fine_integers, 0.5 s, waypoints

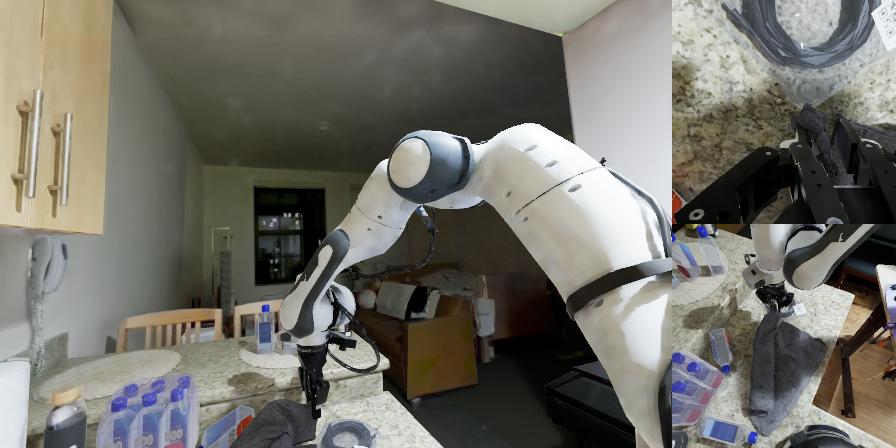R 619 4 117, 0 -1 -100, -99 15 0, 23. Camera 19 413 525, 76 -64 9, -64 -77 -3
61884,437,11653,20412,-23739,95,2315

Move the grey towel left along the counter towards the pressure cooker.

65343,-698,6758,20776,-23536,74,6316
